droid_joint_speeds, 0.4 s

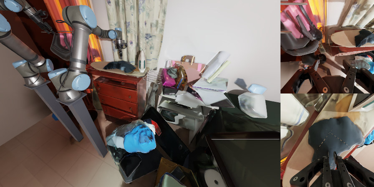R joints -82 -123 -75 -72 92 57, 714 -295 132, -1 0 -100, -75 -66 1, 20. L joints -47 -55 -111 -86 72 40, 374 324 411, 45 -3 -89, 0 -100 4, 87. Camera -313 -1048 492, 72 34 -60, 42 -91 -1

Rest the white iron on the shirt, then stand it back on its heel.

[0.00, 0.00, -0.01, 0.01, 0.00, 0.00, 0.02, 0.00, 0.00, 0.00, 0.00, 0.00, 0.00, 0.00]
